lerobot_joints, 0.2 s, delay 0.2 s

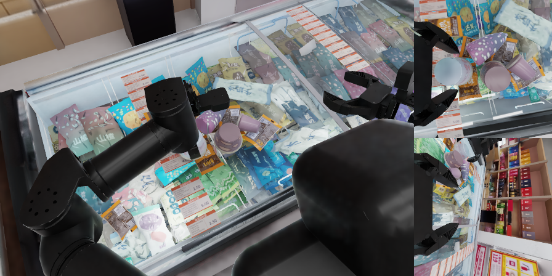R joints 23 -8 -46 -161 -25 63 38, 373 -329 171, 93 26 -26, 27 -96 0, 94. L joints -80 32 -85 -110 3 66 -76, 445 53 27, -2 -15 -99, -98 18 -1, 94. Camera 55 204 757, 46 -23 -86, -45 -89 0
{"right_j1.pos": 22.6, "right_j2.pos": -8.2, "right_j3.pos": -46.3, "right_j4.pos": -160.8, "right_j5.pos": -25.5, "right_j6.pos": 62.7, "right_j7.pos": 37.8, "right_grip.pos": 100, "left_j1.pos": -80.4, "left_j2.pos": 32.0, "left_j3.pos": -84.6, "left_j4.pos": -109.5, "left_j5.pos": 2.6, "left_j6.pos": 65.9, "left_j7.pos": -76.5, "left_grip.pos": 100}

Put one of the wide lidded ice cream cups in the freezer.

{"right_j1.pos": 22.6, "right_j2.pos": -8.2, "right_j3.pos": -46.3, "right_j4.pos": -160.8, "right_j5.pos": -25.5, "right_j6.pos": 62.7, "right_j7.pos": 37.8, "right_grip.pos": 100, "left_j1.pos": -80.4, "left_j2.pos": 32.0, "left_j3.pos": -84.6, "left_j4.pos": -109.4, "left_j5.pos": 2.6, "left_j6.pos": 65.8, "left_j7.pos": -76.4, "left_grip.pos": 86}
